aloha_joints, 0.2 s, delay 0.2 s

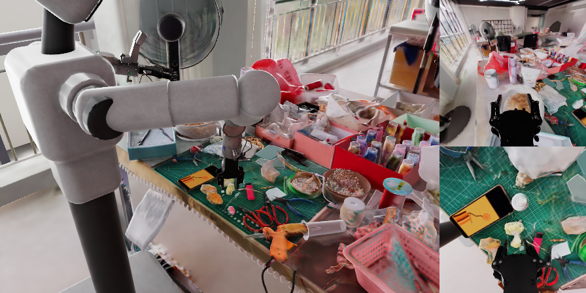R joints 99 36 -130 -99 87 49 3, 391 -149 25, 5 9 -99, 87 -48 0, 42. L joints 6 12 -30 -127 -1 47 -46, 469 331 265, 93 -26 -26, -28 -96 -2, 70. Camera -171 -846 713, 51 69 -51, 80 -60 0
[0.109, 0.211, -0.529, -2.224, -0.022, 0.825, -0.800, 1.00, 1.719, 0.631, -2.261, -1.724, 1.519, 0.850, 0.053, 0.60]

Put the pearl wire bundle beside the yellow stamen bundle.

[0.109, 0.211, -0.529, -2.224, -0.022, 0.825, -0.800, 1.00, 1.783, 0.654, -2.245, -1.765, 1.541, 0.897, 0.068, 0.63]
